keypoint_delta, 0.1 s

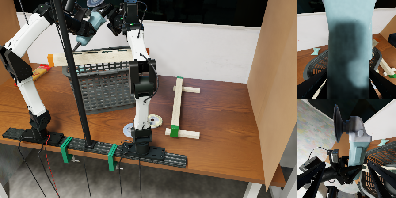R -204 332 1158, -80 1 60, 33 84 42, 94. L -286 407 1180, 46 56 69, 85 -6 -52, 56. Camera 853, 0 56 83, 100 -1 0

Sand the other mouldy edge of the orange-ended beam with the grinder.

R499500500502504504500497500 L489480486473488527543483486
